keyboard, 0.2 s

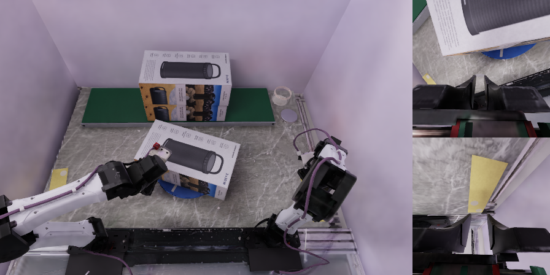R 469 898 346, 19 98 -11, 95 -15 29, 43. L -164 802 345, 12 81 58, 88 19 -44, 23. Camera 956, 4 83 55, 100 -5 0

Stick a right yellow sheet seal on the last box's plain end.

L> d45 f12 s20 i7 e1 l5 x7
